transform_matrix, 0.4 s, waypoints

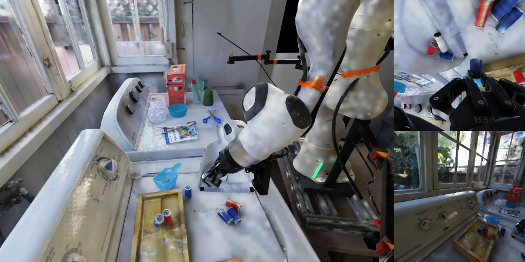R 414 244 106, 50 -22 -84, 26 96 -10, 23. Camera 385 679 558, 12 -83 -54, -99 -15 0
matrix: -0.824 0.259 0.503 0.414 0.167 0.961 -0.220 0.244 -0.541 -0.097 -0.836 0.106; gripper: 0.023

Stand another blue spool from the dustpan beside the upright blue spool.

matrix: -0.603 0.309 0.736 0.441 0.174 0.951 -0.257 0.291 -0.778 -0.027 -0.627 0.079; gripper: 0.000
